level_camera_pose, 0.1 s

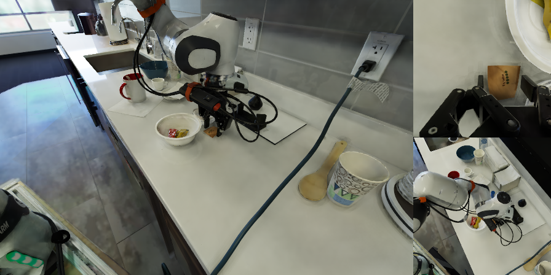R 20 390 529, -7 100 2, -70 -6 71, 55. Camera 404, 0 63 78, 100 1 0
R505597382493600502430494571055

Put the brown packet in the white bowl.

R505598382495600505428493569051
